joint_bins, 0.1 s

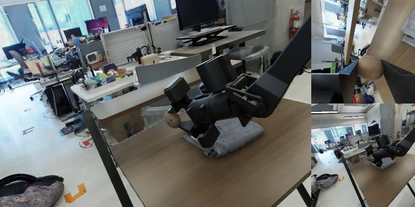R joints 17 147 89 36 0 80, 615 193 110, 89 27 -38, -30 -28 -91, 38. Camera 193 428 372, 84 -37 -40, -48 -85 -21

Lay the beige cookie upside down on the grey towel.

124 123 116 134 128 165 91
